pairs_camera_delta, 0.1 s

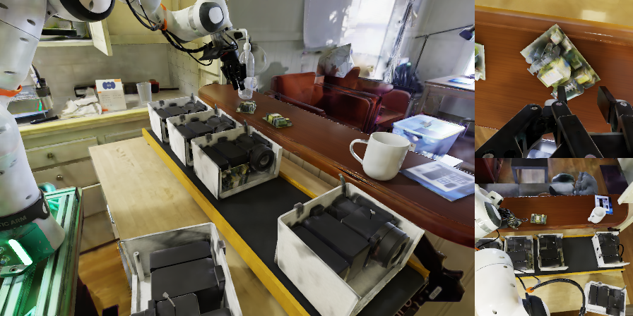R 6 -287 1031, 30 81 50, -61 -24 76, 38. Camera 496, 3 -87 -49

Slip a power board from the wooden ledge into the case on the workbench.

position x=-16 y=-2 z=+11 rotation rx=+4.2 ry=+24.3 rz=+3.7 grip=-1
